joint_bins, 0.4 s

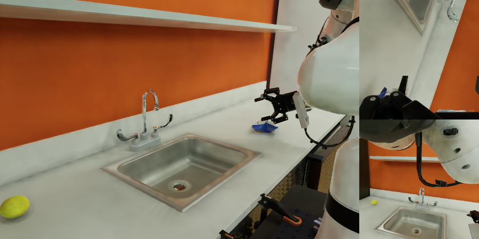R joints -75 43 7 -97 73 109 -63, 442 -529 246, 88 32 -36, 25 33 91, 88. Camera -19 498 526, 63 -72 -29, -75 -66 0

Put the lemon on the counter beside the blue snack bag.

151 90 140 73 127 152 69 254
